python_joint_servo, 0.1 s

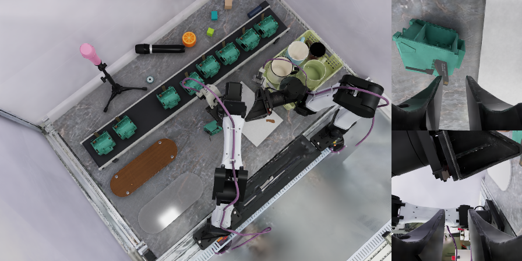R joints 26 95 20 73 -41 87, 250 -31 166, 40 92 -2, 0 -2 -100, 26. L joints -44 115 97 -61 -15 -48, 308 38 104, 31 7 -95, 11 -99 -4, 23. Camera 138 300 1402, 15 -12 -98, -62 -78 0
right.servo_j([0.447, 1.665, 0.354, 1.266, -0.716, 1.517])
right.gripper.move(0.026)
left.servo_j([-0.761, 2.015, 1.695, -1.070, -0.268, -0.843])
left.gripper.move(0.023)

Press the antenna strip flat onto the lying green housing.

left.servo_j([-0.762, 1.997, 1.688, -1.060, -0.266, -0.840])
left.gripper.move(0.024)
